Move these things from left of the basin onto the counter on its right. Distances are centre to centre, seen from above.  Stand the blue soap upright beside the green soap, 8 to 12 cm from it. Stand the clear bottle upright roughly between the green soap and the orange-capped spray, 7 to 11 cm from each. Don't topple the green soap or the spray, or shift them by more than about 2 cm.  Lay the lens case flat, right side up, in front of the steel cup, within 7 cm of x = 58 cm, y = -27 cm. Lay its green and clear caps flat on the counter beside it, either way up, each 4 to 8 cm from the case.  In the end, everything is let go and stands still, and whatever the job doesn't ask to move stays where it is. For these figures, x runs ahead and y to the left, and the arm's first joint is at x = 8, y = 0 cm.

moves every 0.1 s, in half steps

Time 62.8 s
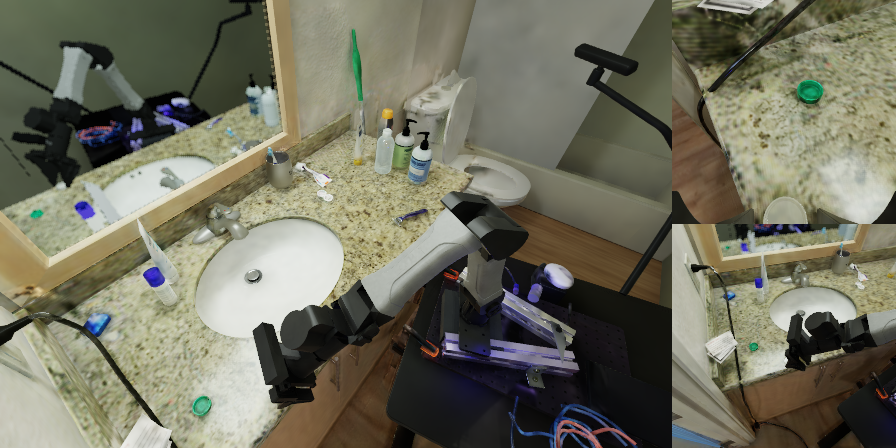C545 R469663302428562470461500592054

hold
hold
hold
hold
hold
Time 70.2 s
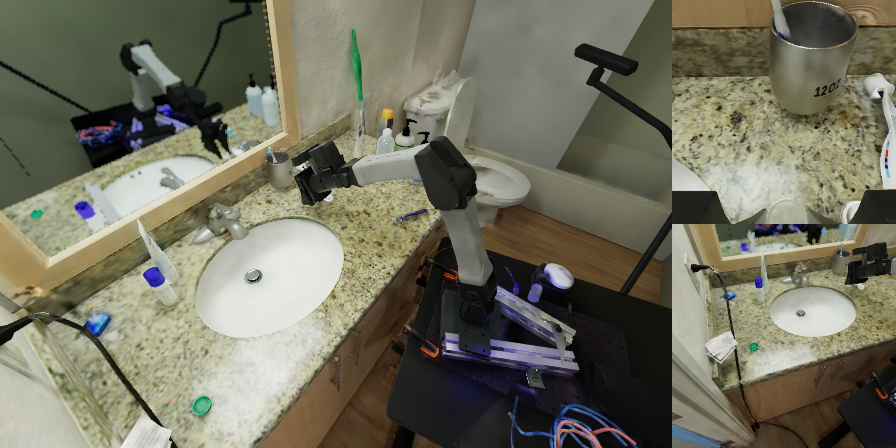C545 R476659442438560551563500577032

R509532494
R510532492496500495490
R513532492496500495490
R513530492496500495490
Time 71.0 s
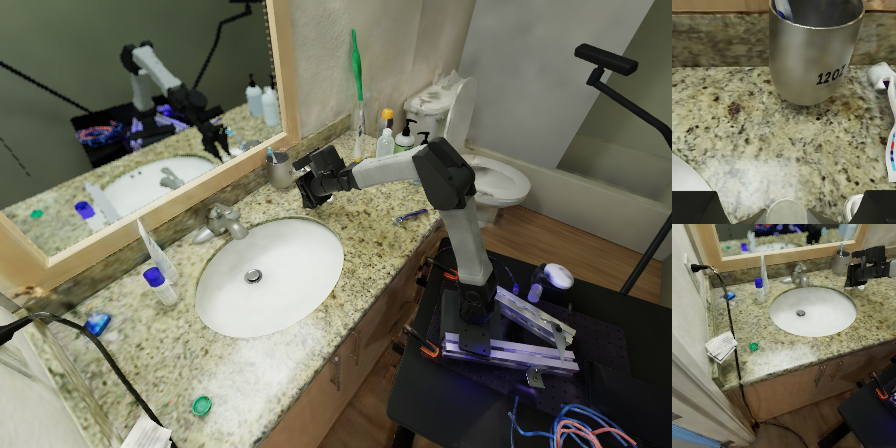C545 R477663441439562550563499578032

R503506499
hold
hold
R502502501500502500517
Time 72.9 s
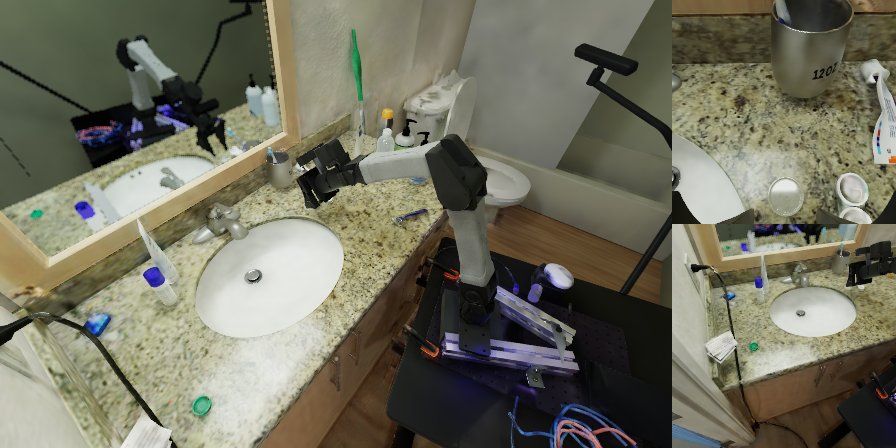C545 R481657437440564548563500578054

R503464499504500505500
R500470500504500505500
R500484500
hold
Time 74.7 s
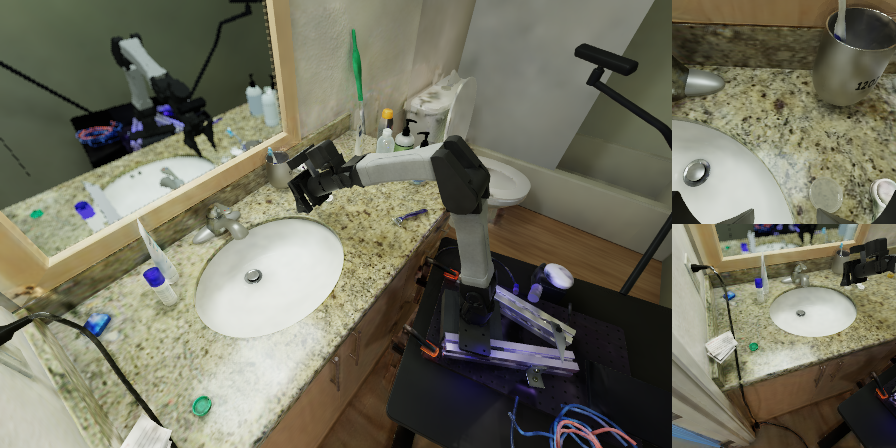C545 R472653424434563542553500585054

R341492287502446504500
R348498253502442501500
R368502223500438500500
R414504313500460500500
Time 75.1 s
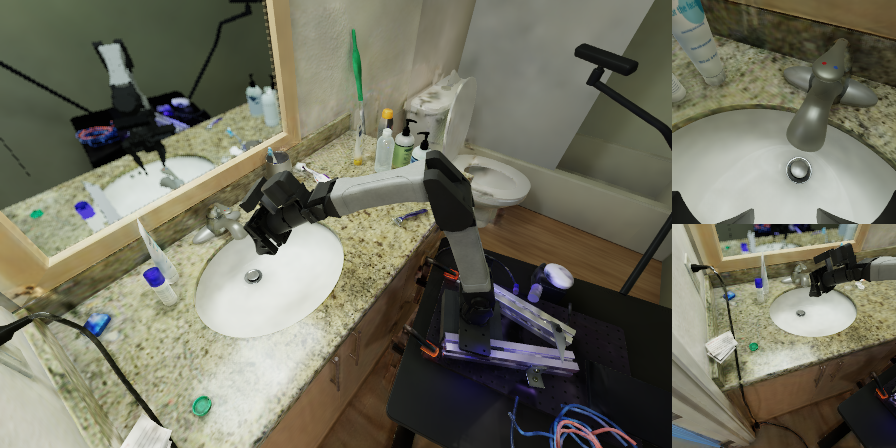C545 R449651381423562516521500598054

R431502302502460501500
R445502276502456501500
R455502228502446501500
R470506285502458501500
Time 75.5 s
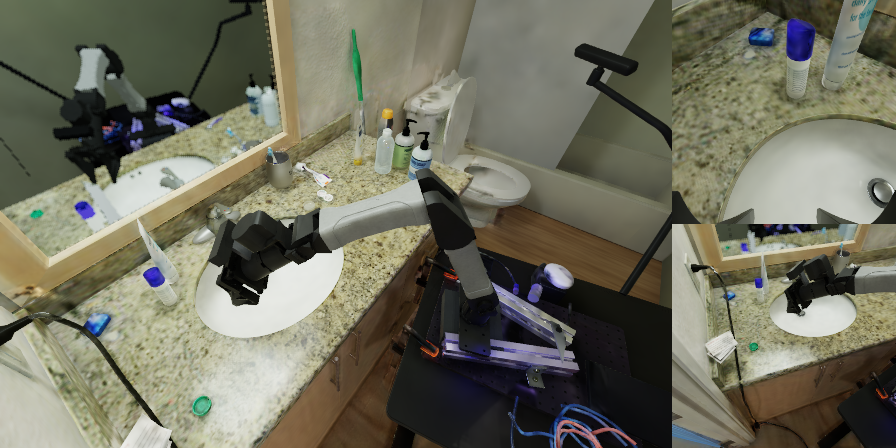C545 R443651343422562495494500600054

R489506297501460503500
R501506315500466500500
R508506312502464501500
R515504319501466503500
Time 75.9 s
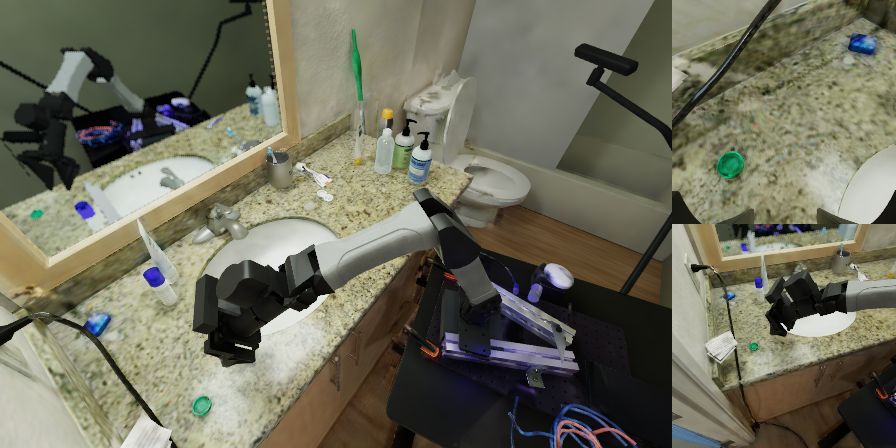C545 R445651312425562478473500596054

R513506370501476503500
R500508438502490501500
R487508484
R482508498
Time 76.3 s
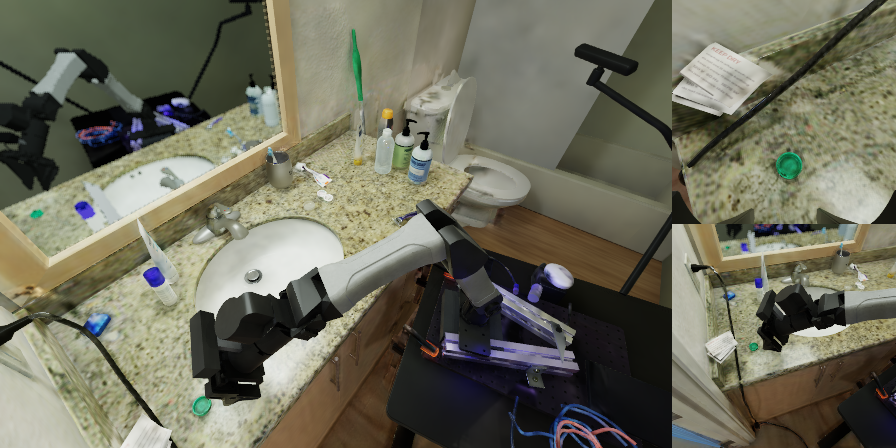C545 R448651300427562472464500593054

R484508499
R484508499
R484508499
R488508500
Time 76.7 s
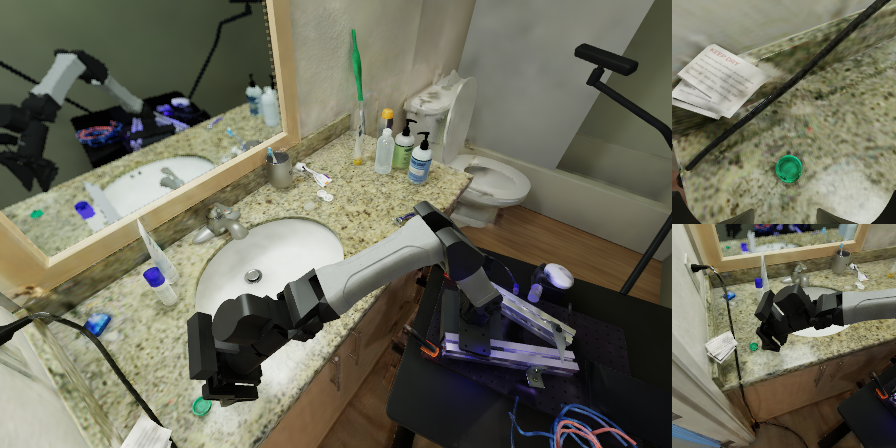C545 R447652300427562472465500594054

R493504500
R494500501
R496496499
hold
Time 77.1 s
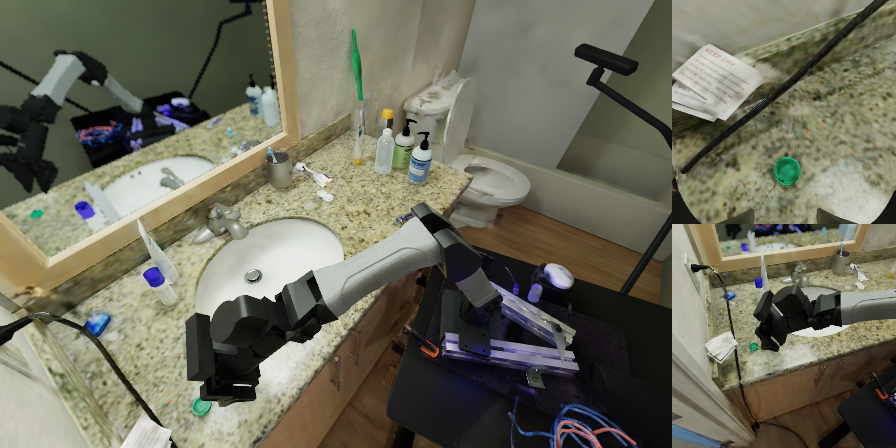C545 R446652300426562473465500594054

hold
hold
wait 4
R481516492
R464528486
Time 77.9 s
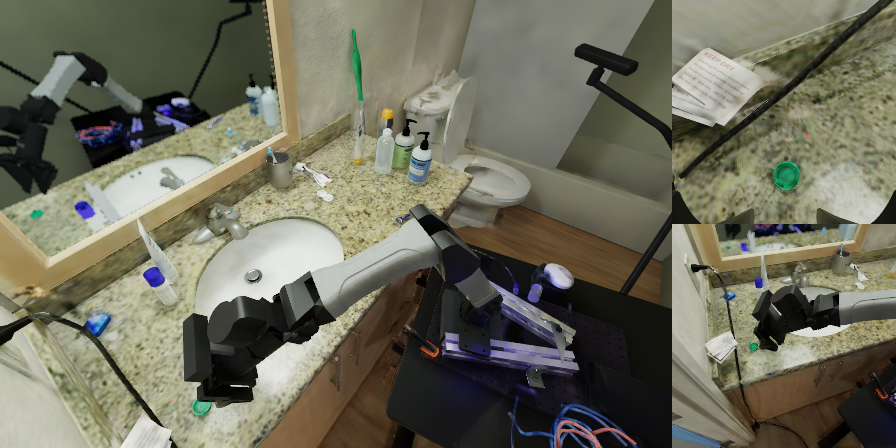C545 R444652299426561473465500594054

R469530489
R475534491
R474524493
R472516491
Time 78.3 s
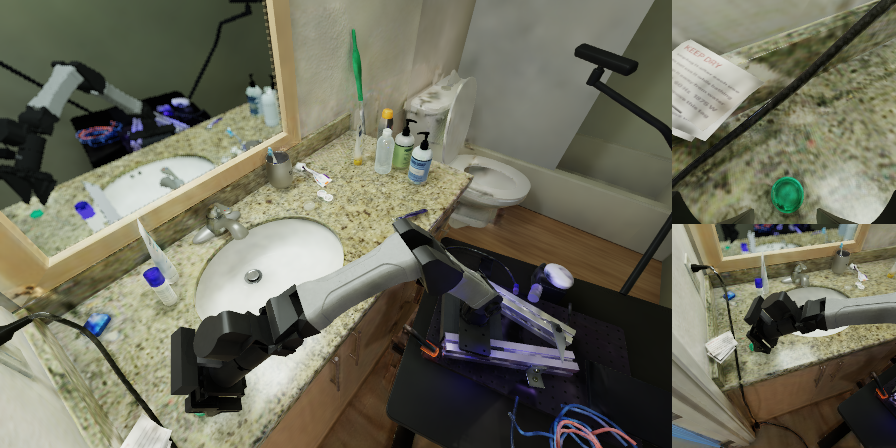C545 R439658297426562473465500594054

R478516493
R483516496
R486516496
R488514497
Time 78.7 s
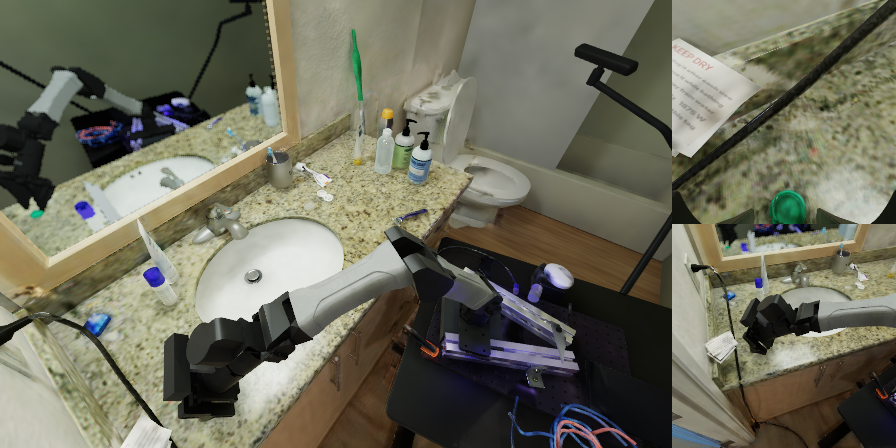C545 R436661296426562473465500594054

R489514498
R491510499
R493510500
R493508500
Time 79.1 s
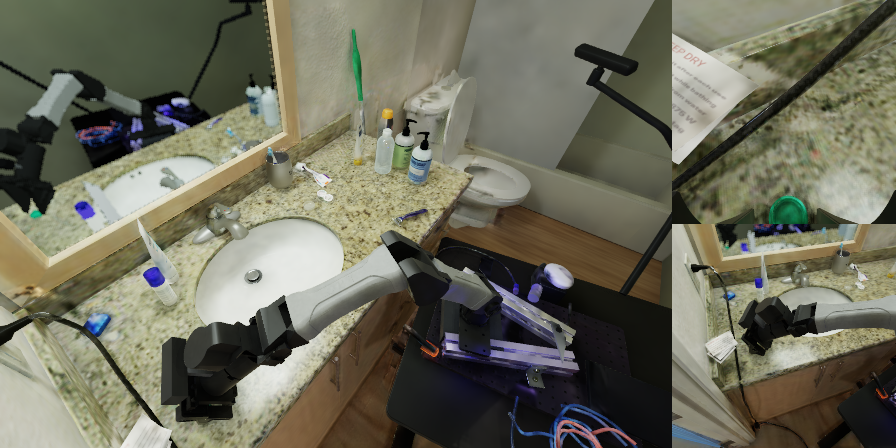C545 R435663296426562473465500594054

R494506498
R496504499
hold
hold
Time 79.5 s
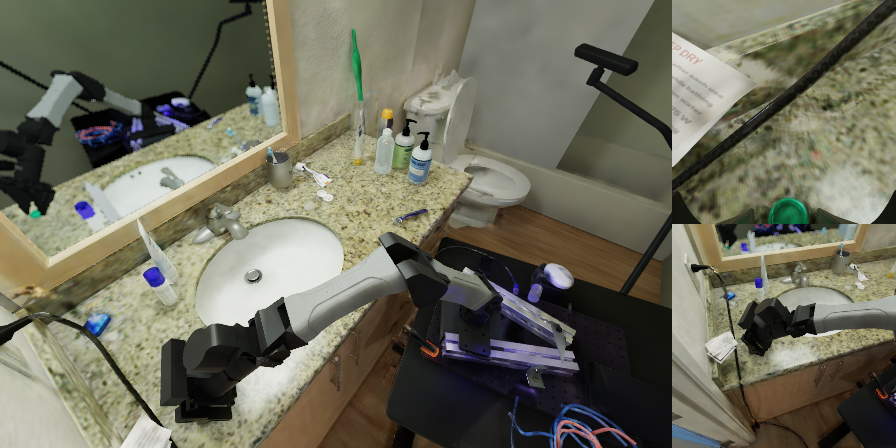C545 R434664296427562473465500594054

hold
R497500501497500501460
R497498501497500501460
R497498501499500502462
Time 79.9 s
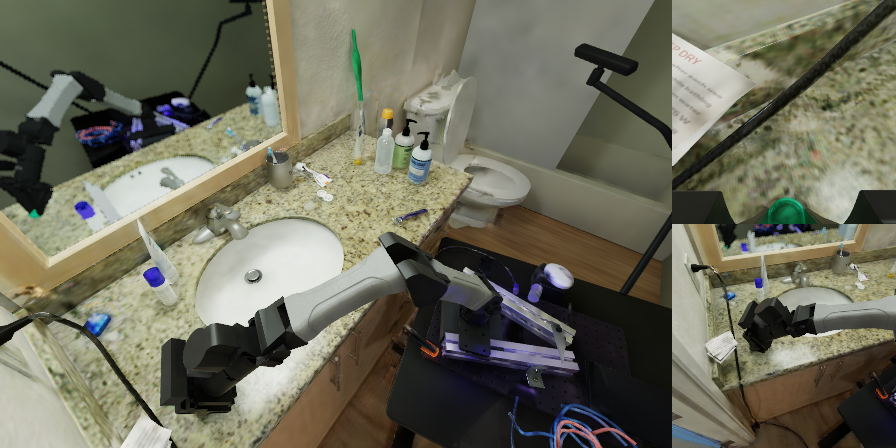C545 R434664296426562473466500594029

R497500501499498502472
R499500497500498500472
R501502498498498499472
R512474503
R522448507
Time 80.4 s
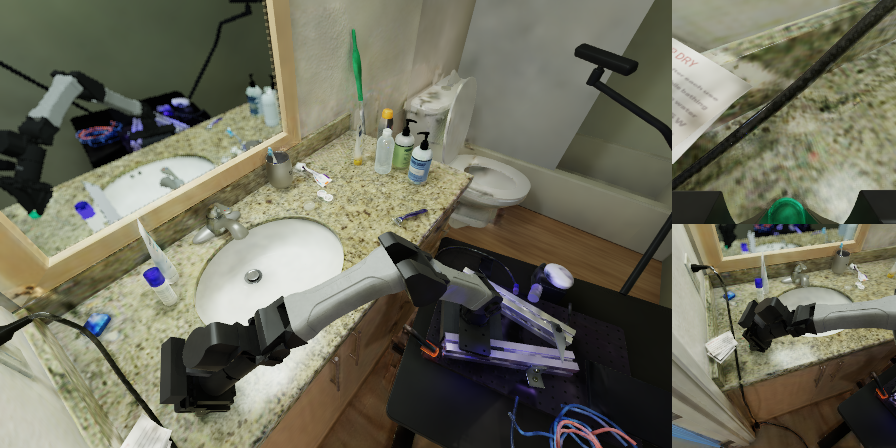C545 R434664296426562474466500594029

R543434514
R563418520
R552422515
R529430507497498508490
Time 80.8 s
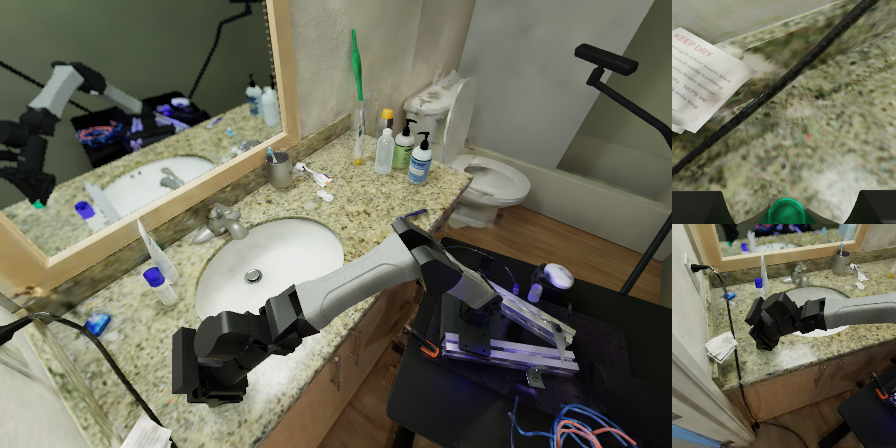C545 R440658299427564474466500594029

R517452504498498506490
R517472504
R517476504
R515472503
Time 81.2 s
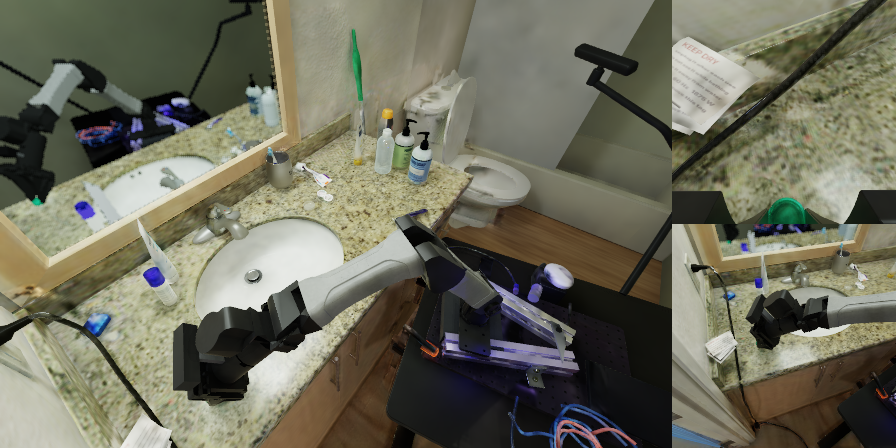C545 R441657299427564474466500594029

R512470500
R506472499
R504482498
R504496498
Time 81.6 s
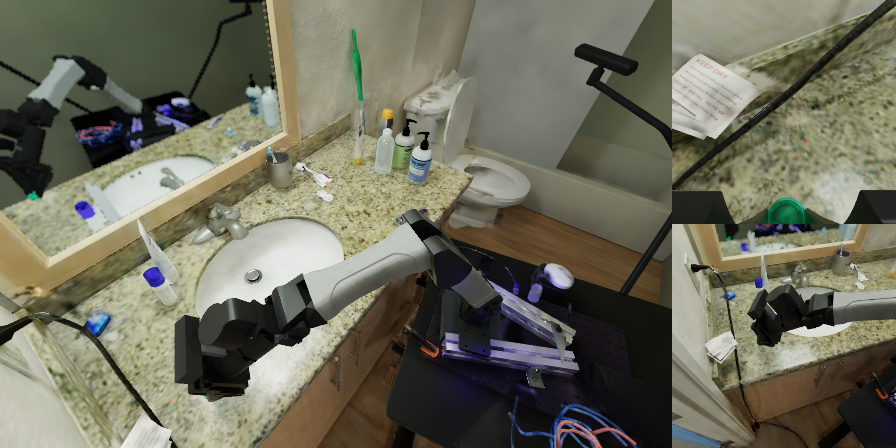C545 R441652299426561473466499594029

R504508498
R503512499
R501508498
R501508498
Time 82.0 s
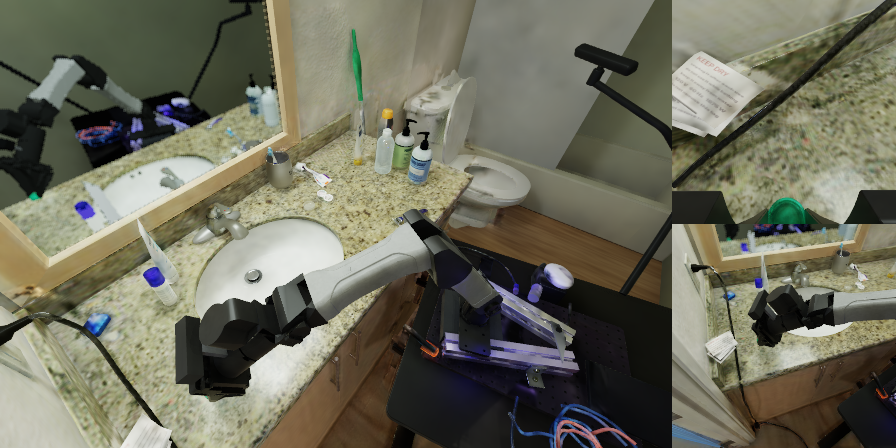C545 R442653299426562473465499594029

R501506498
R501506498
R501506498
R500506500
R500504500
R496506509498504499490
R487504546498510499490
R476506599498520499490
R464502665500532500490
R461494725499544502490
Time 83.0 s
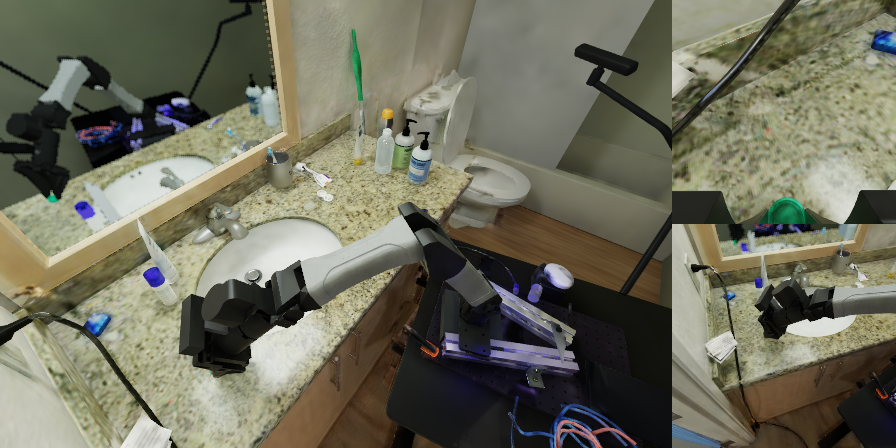C545 R439657316426564481476500597029

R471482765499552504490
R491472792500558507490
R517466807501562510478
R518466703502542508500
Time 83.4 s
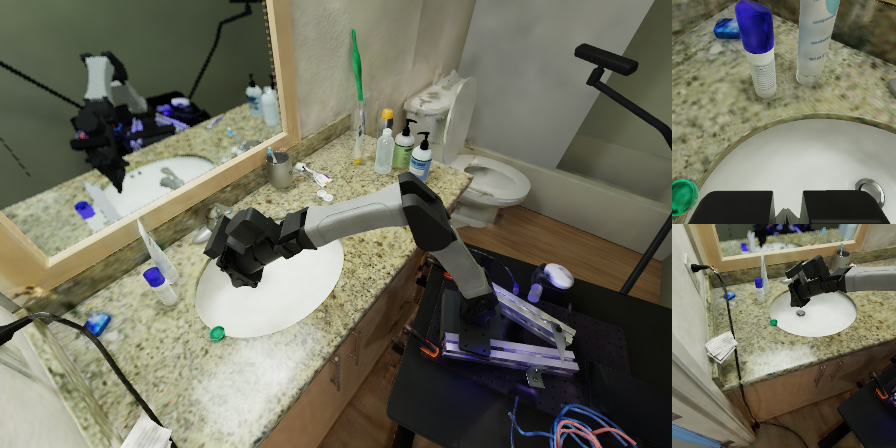C545 R439657366424564507509500600000

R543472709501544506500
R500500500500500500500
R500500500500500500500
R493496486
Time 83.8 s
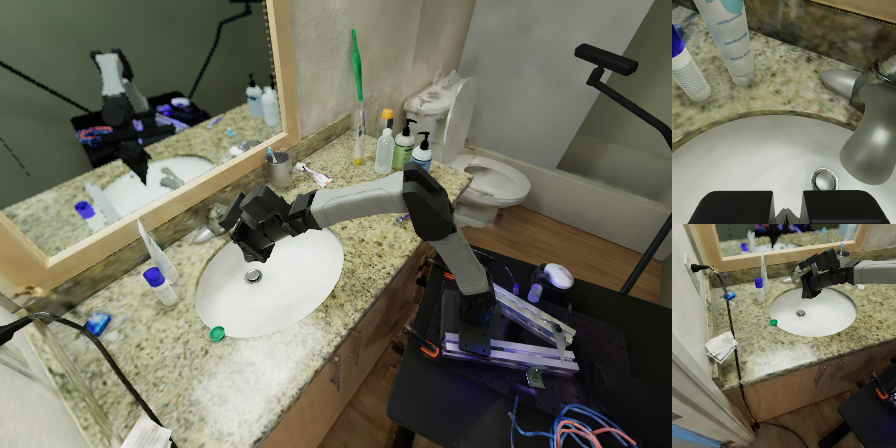C545 R441657378425564514518500598000

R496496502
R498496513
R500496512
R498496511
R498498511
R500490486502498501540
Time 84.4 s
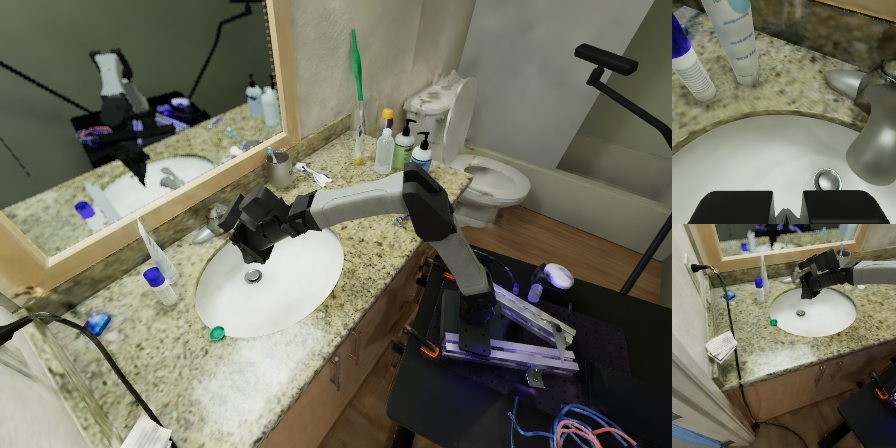C545 R441657377425564513516500599000

R501482458501492503540
R503480433501486503540
R505478415501482503524
R503474404501480506506
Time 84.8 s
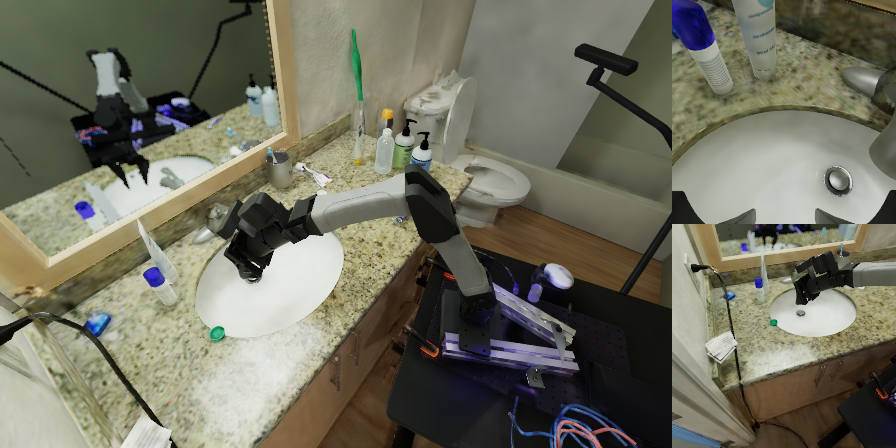C545 R442657370425565509512500599053

R503472404501480506500
R504472410500480507500
R503474411500480507500
R506476411500480507500
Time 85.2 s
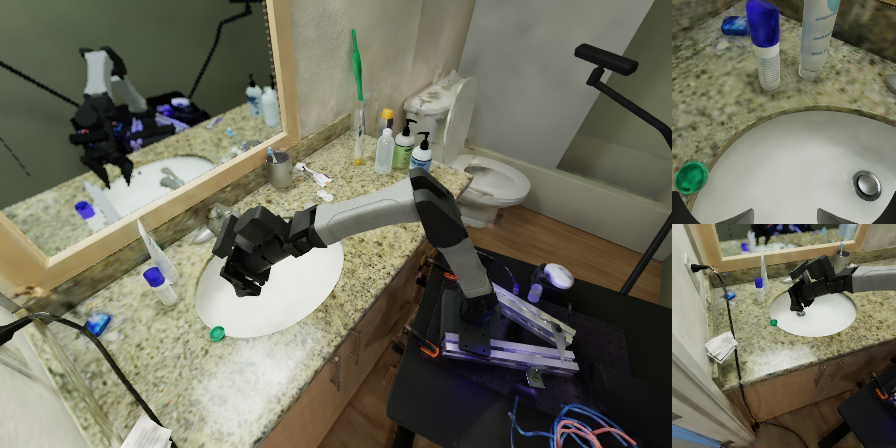C545 R442655359424564503503500600054

R505478412500482507500
R503478433501486506500
R502478442499488504500
R502478449498488506500
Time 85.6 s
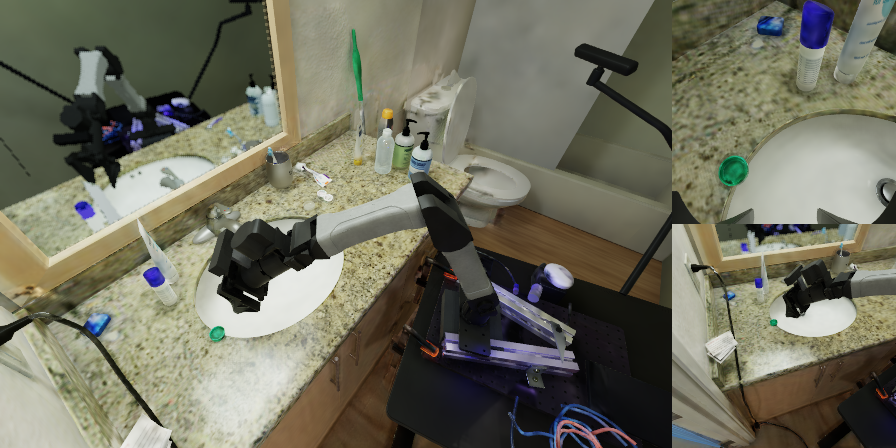C545 R443655347423564497495499600054

R503478452498490506500
R504478450498490506500
R503478452498492506500
R503478459499494504500
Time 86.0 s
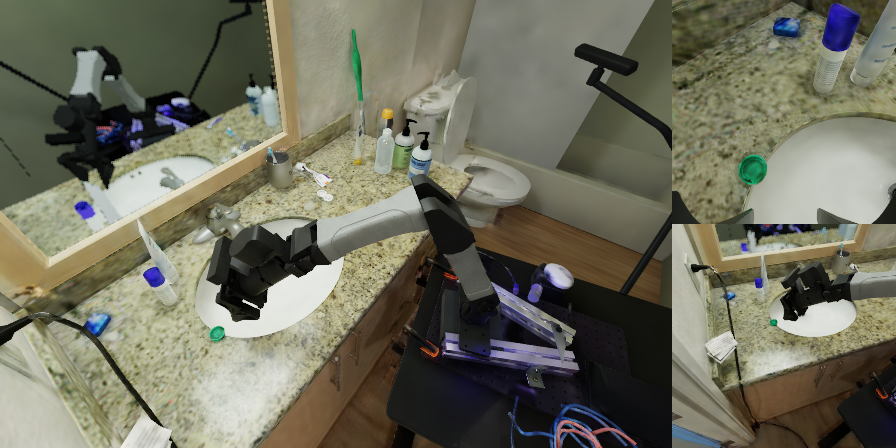C545 R443655342423564494491499600054

R502480463499496504500
R502478468
R500478474
R501478477
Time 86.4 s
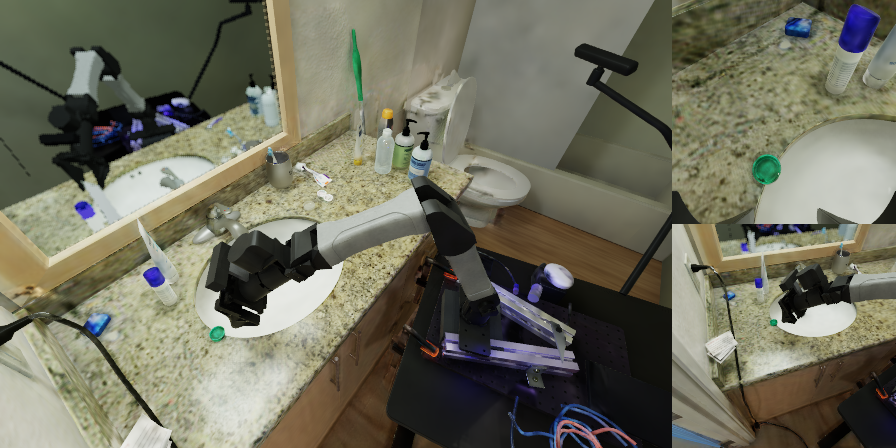C545 R443655339423564492489499599054

R501478477
R500478478
R500478481
R500478486498502506500
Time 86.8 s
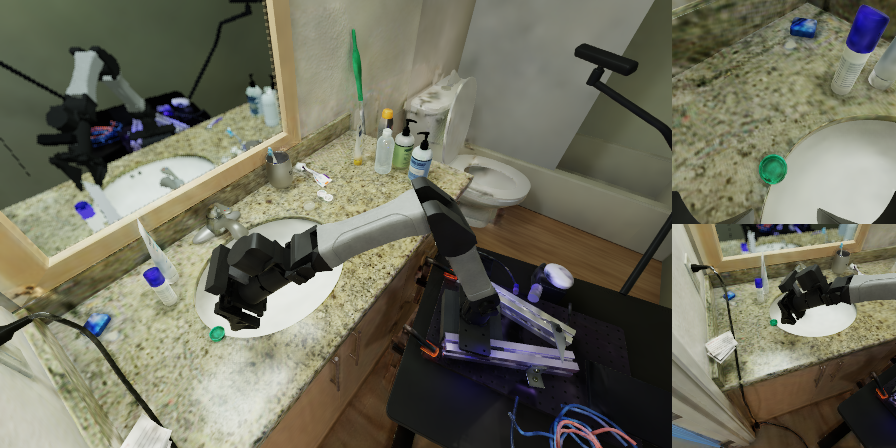C545 R443655337423564491488499599054

R499478490498504506500
R499478490499504504500
R499478490499504504500
R499480490
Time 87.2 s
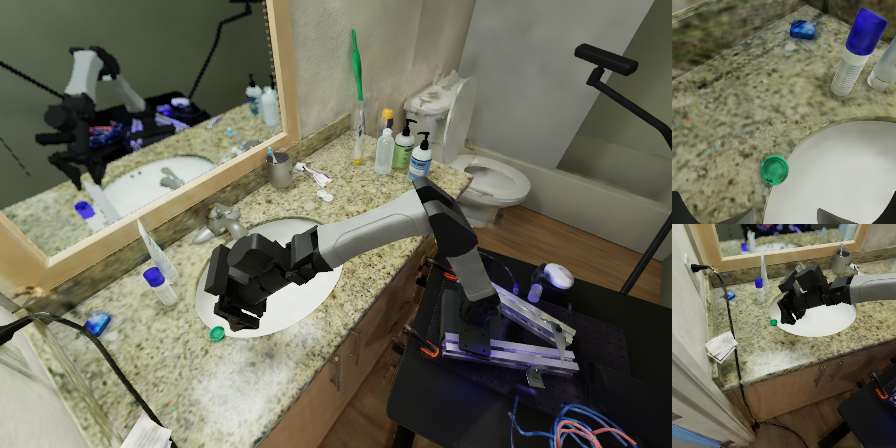C545 R444654337423563492489499599054

R499484494
R498490499
hold
hold
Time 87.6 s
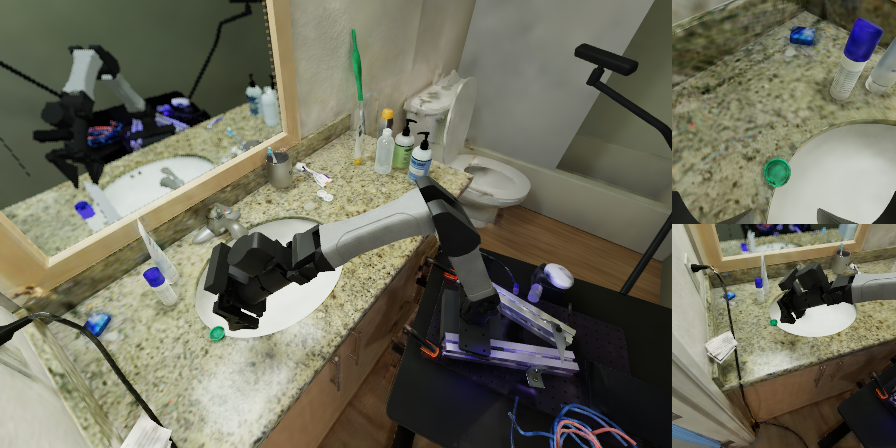C545 R444652336422562492490499599054

hold
R479516491500498500500
R462528485
R460530484
R460552484499496497500
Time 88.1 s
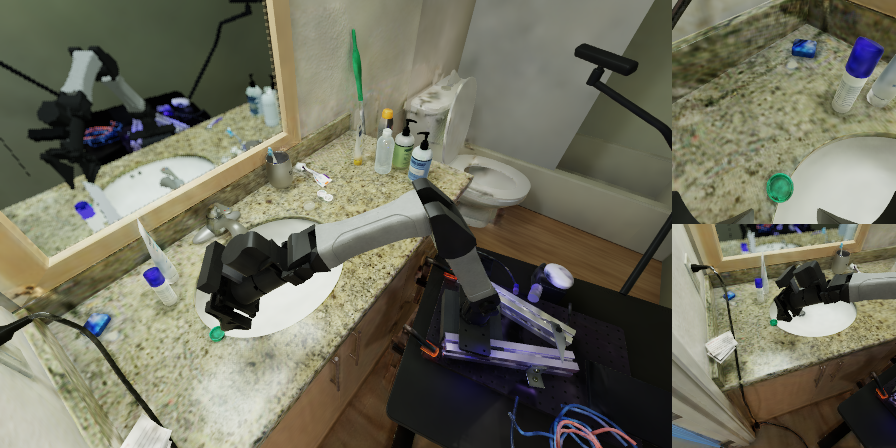C545 R440650335420559492489499599054

R464566486500496493500
R464568486500496493500
R468560487499496494500
R473554487499496494500
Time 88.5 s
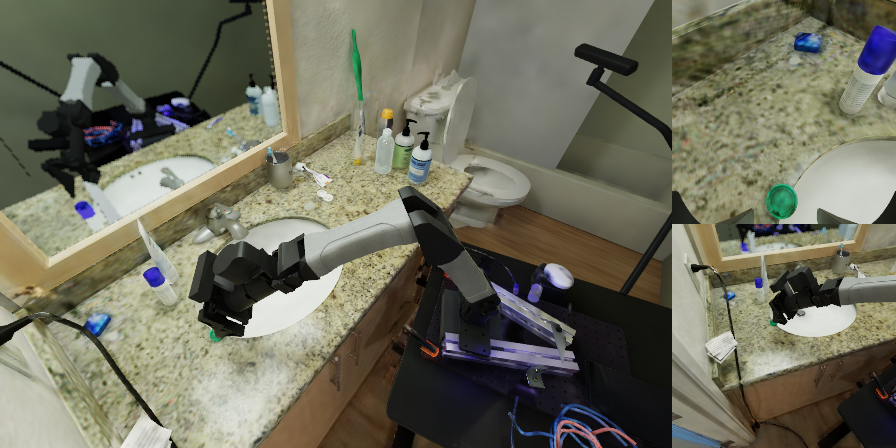C545 R436655334421560492489499599054

R475548486
R477548488
R482550488499496494500
R483548489499496494500
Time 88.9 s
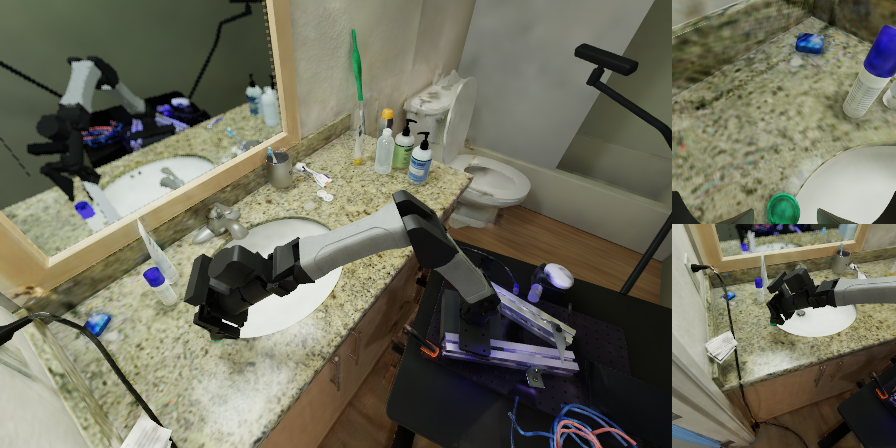C545 R433657333421560491489499599054

R485550490499496494500
R485548490
R487546491
R488544492
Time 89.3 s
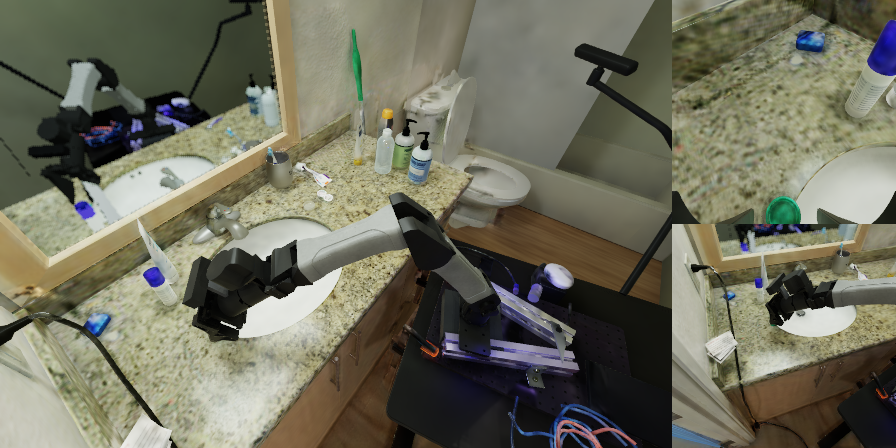C545 R433658333421560491489499599054

R489540491
R489538491
R491538492
R491540492
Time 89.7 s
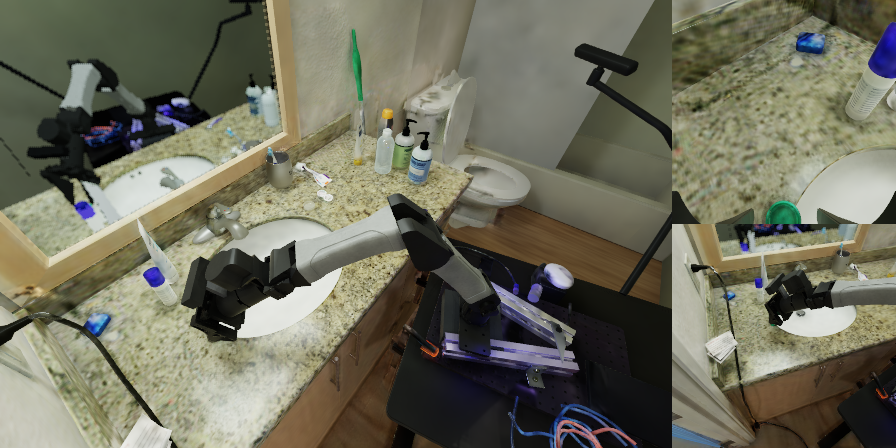C545 R431659333421560491489499599054

R497538493499498494500
R499526494
R499506494
R498496496
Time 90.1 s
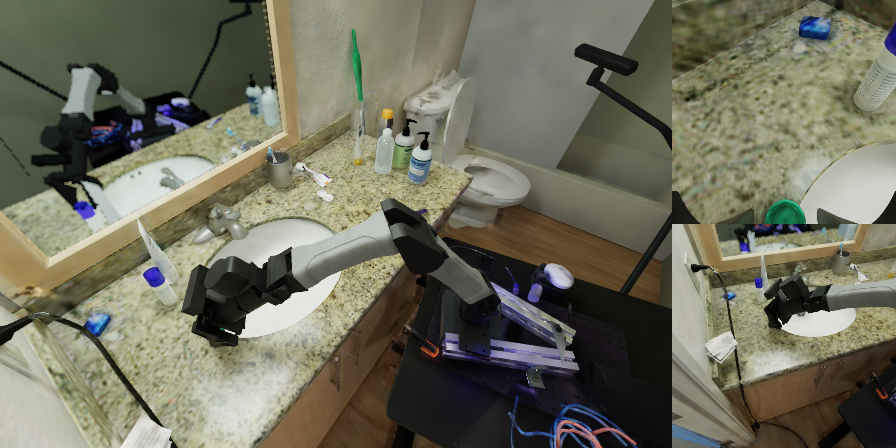C545 R431664332422562491488500599054

R499496497
R499496497
hold
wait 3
R499498502502500501460
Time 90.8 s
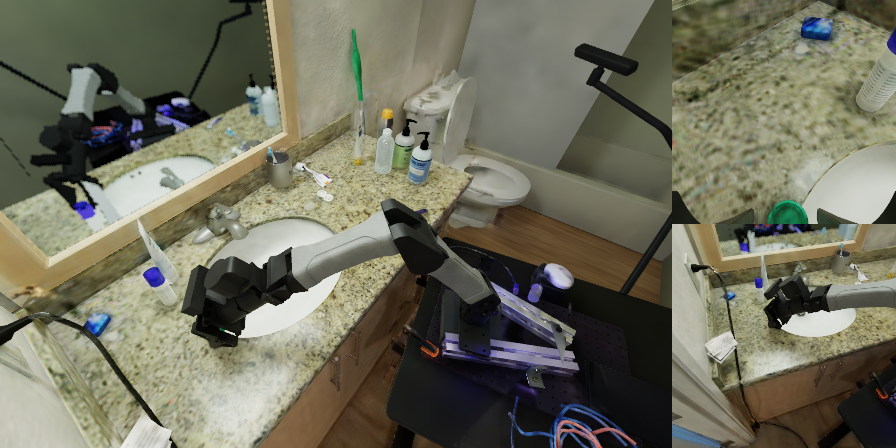C545 R431664332422562490488500599047

R499498502502500501460
R499498502502500501461
R501500503501500498472
R502500501501500498472
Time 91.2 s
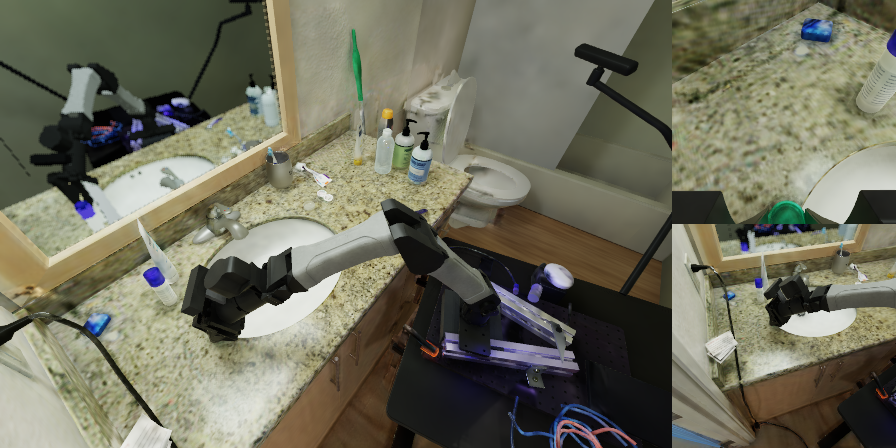C545 R431663332422561490488500599029

R501500503500500500472
R512476503
R524450504
R545434508
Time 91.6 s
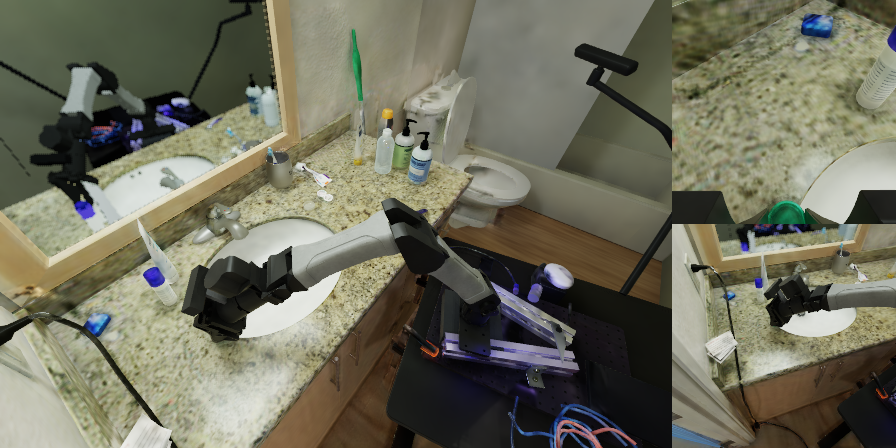C545 R433663332423564490488500599029

R563418510
R552428508501500506490
R532448506
R519478503
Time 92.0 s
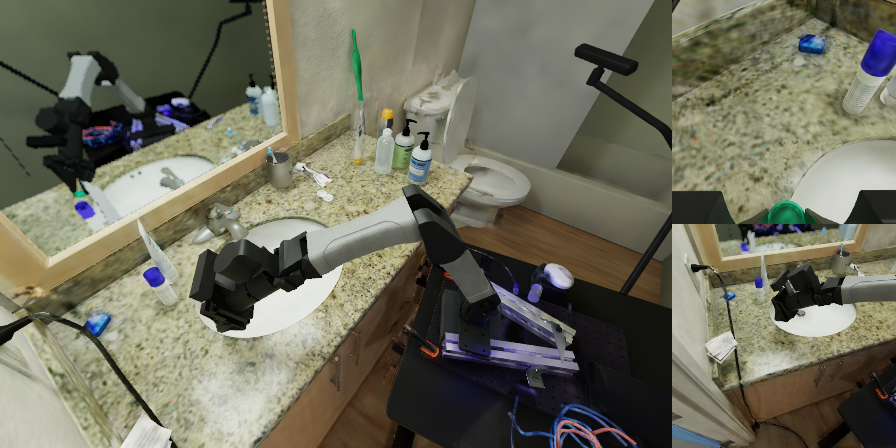C545 R437653333421561490488500599029

R519498503
R519500503
R518500505
R514494504
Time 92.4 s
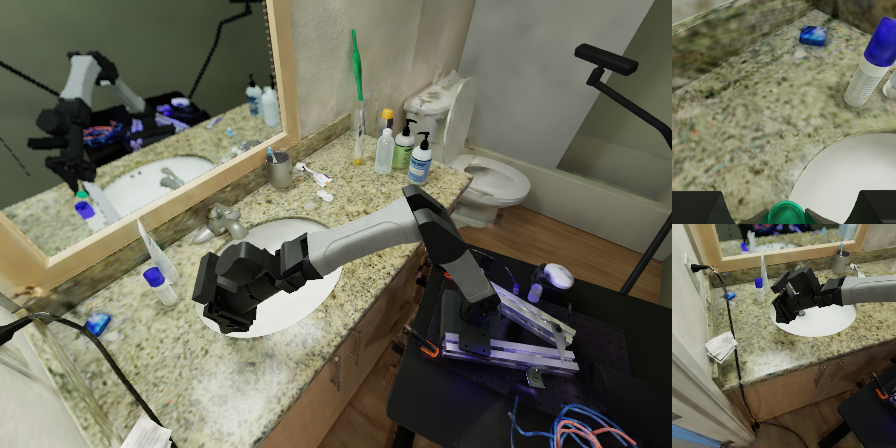C545 R439655333423563490488500599029

R508486503
R503482502
R502488501
hold
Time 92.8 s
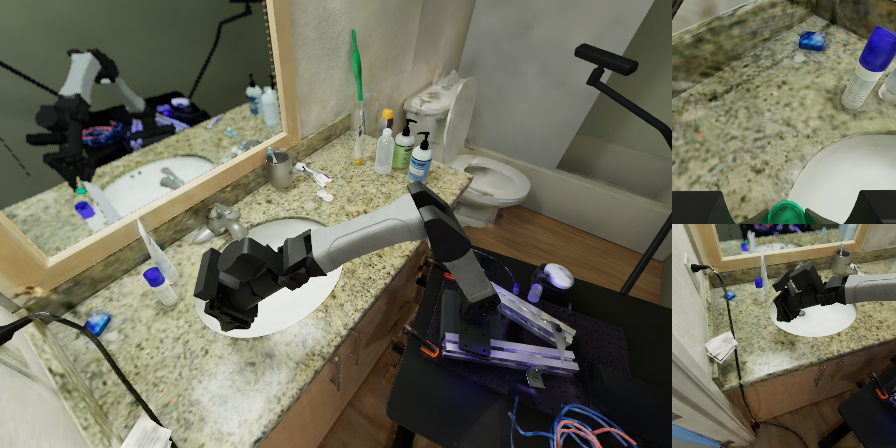C545 R440652333422562490488500599029

R499506502
R499508502
R500506500
R500506500
R500506500
R499506502
R500506500
R500506500
R500506500
R500506514500502500490
R497506556500510500490
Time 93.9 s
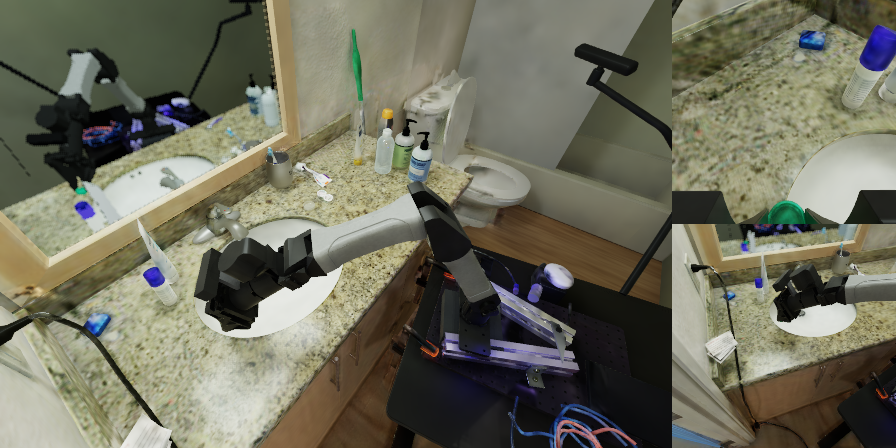C545 R440653333422562490488500599029

R496504612500522500490
R497496681499536502490
R508492748499548504490
R531488787499556504490
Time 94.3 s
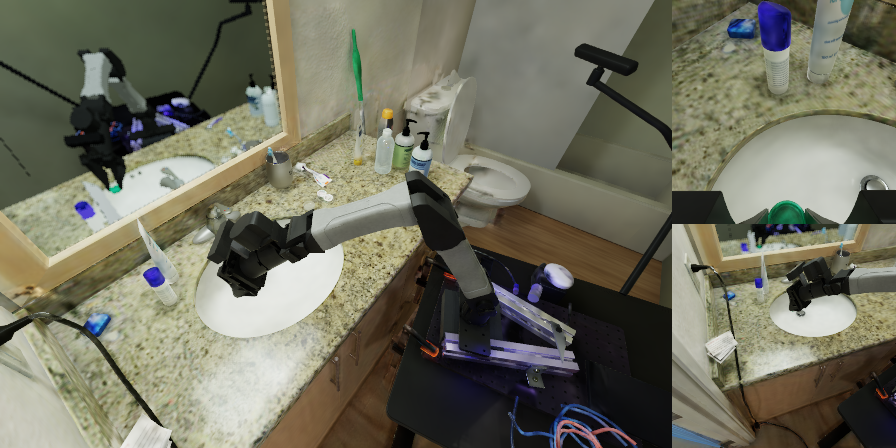C545 R441657362424564506507500600029

R561482802499560504490
R548472698500540507490
R568468697502542508490
R597468714503546509490
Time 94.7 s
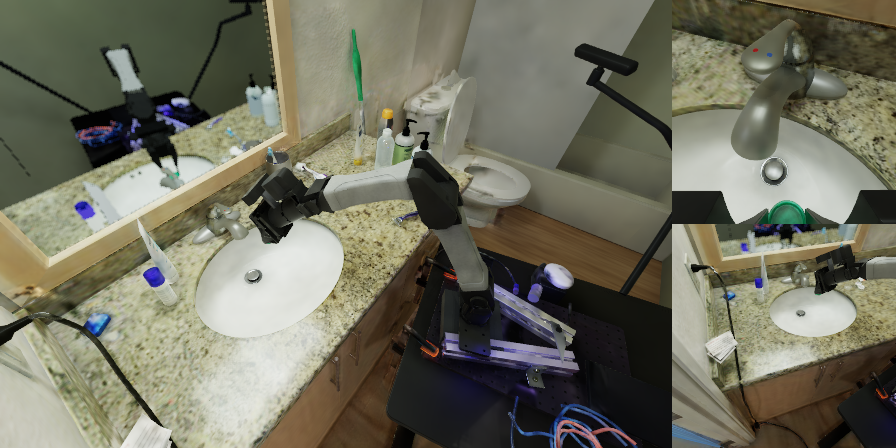C545 R451657399429565526534499594029

R638474747502556508490
R610476693503544507490
R623476678503544507490
R631476654503540507490
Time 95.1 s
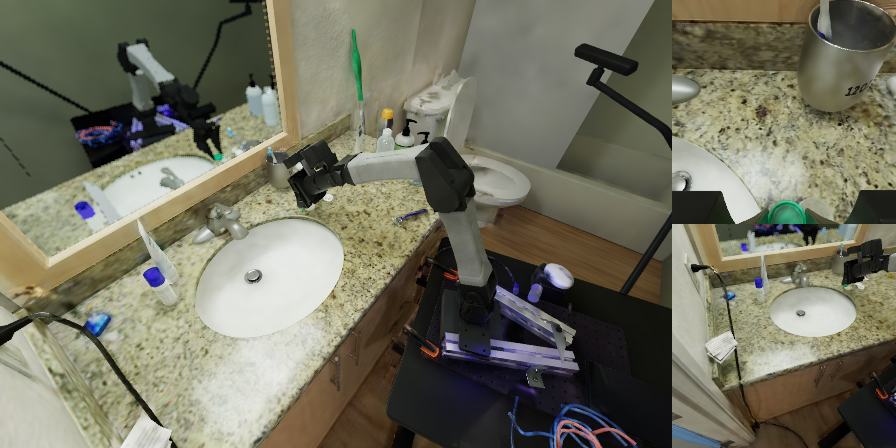C545 R475658437440565548562499579029

R650476655503542507490
R659474651505544508490
R633474618506536506490
R582476565504520505490
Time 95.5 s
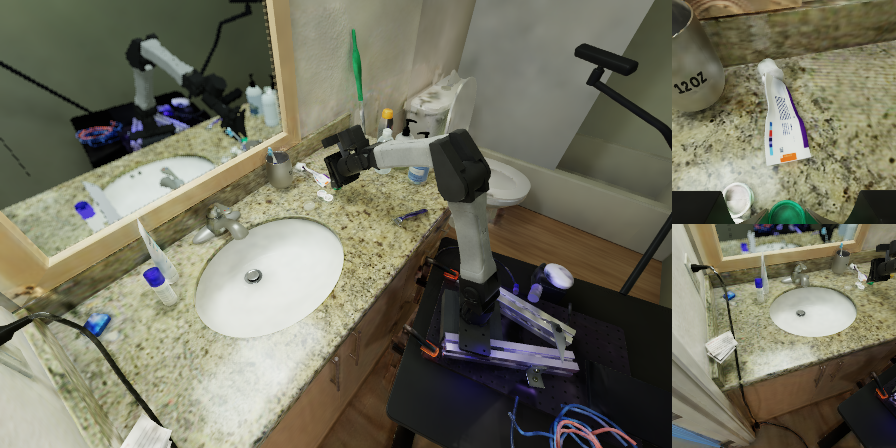C545 R499658459453565560578499562029

R532474528504508505490
R506476509504502505490
R499476504506500506490
R499476504506500506490
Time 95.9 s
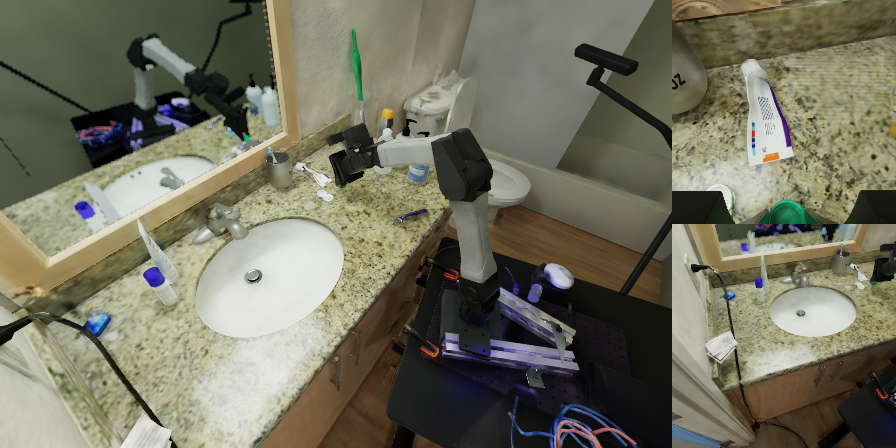C545 R503658462455564562580499560029

R499476504504500505490
R499474504504500505490
R497476505504500505490
R498482503
